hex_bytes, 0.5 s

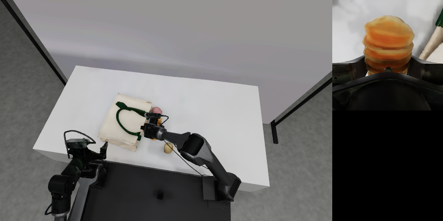R -43 1015 448, 6 90 43, -99 0 15, 61. L -300 795 279, 14 54 83, -99 1 16, 99. Camera 1086, 2 87 49, 100 -2 0

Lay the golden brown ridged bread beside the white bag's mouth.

8957FA90F8088028088AC800800800800800800000
